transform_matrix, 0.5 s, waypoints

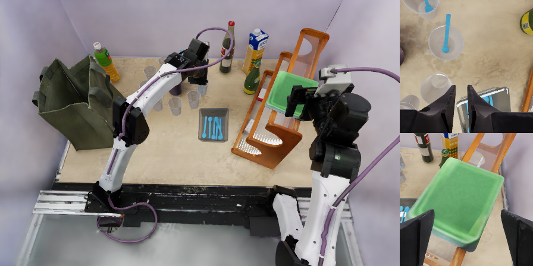R 254 -336 369, 97 -3 -24, 0 -100 9, 90. L 488 -31 157, 59 -27 -76, -20 -96 18, 15. Camera -144 -34 890, 46 1 -89, 2 -100 0
right matrix: 0.240 -0.004 0.971 0.254 0.088 -0.996 -0.026 -0.336 0.967 0.092 -0.238 0.369; gripper: 0.090
left matrix: 0.780 -0.202 0.593 0.488 -0.044 -0.962 -0.269 -0.031 0.625 0.183 -0.759 0.157; gripper: 0.015

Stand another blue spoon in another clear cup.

right matrix: 0.238 -0.003 0.971 0.254 0.088 -0.996 -0.025 -0.336 0.967 0.092 -0.237 0.369
left matrix: 0.942 -0.090 0.324 0.374 -0.026 -0.980 -0.197 -0.079 0.336 0.177 -0.925 0.078; gripper: 0.014
